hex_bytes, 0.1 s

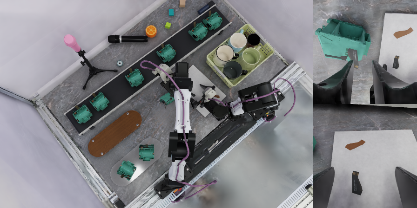R 193 1356 331, -65 12 75, 76 -3 65, 83. L 82 1292 315, -26 94 23, 68 1 73, 23. Camera 1402, 0 98 19, 100 0 0

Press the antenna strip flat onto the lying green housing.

8008008008008008000477ED7FD827800800800B81
